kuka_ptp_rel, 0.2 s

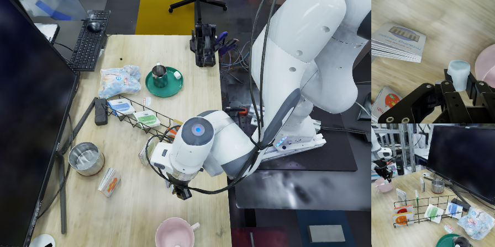R joints 45 1 -10 -148 -5 160 9, 411 280 161, 17 8 -98, -48 88 -1, 22. Camera 367 506 972, 2 -50 -87, -100 -3 0

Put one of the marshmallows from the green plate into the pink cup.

PTP_REL {A1 0.85, A2 2.34, A3 1.79, A4 2.24, A5 1.37, A6 0.85, A7 -2.72}
GRIP(22.7)
